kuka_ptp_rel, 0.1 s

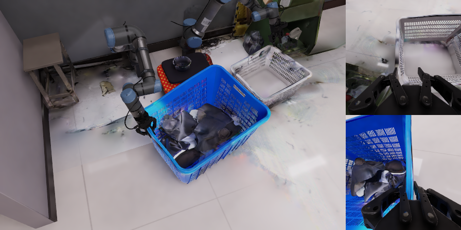R joints -96 -135 -58 -54 106 -16, 862 -375 369, 39 24 -89, 24 -96 -15, 25. L joints -11 -118 -99 -38 61 63, 384 838 307, 52 13 -84, 19 -98 -3, 63. Camera 1612 -508 1650, -54 19 -82, 35 94 -1

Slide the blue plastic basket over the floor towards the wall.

R: PTP_REL {A1 -0.03, A2 0.08, A3 -0.16, A4 0.10, A5 0.02, A6 -0.04}
R: GRIP(0.0)
L: GRIP(63.6)
